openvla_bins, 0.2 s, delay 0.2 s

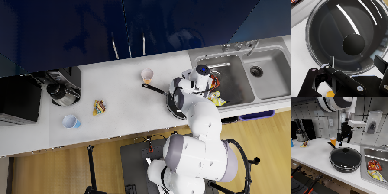R 269 -17 1120, -1 33 94, -33 89 -31, 87. Camera 1221, 0 -31 -95

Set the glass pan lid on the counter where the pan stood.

132 129 128 128 128 128 255
